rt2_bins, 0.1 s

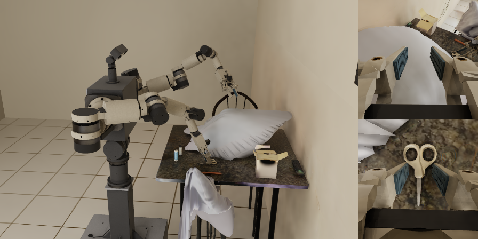R 495 2 21, 37 18 -91, 43 -90 0, 37. L 630 296 303, 42 -64 -65, -84 -55 0, 36. Camera 514 -1715 876, -10 93 -34, 99 10 0

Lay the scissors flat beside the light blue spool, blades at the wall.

0 128 128 128 128 128 128 126 128 128 128 128 128 128 132
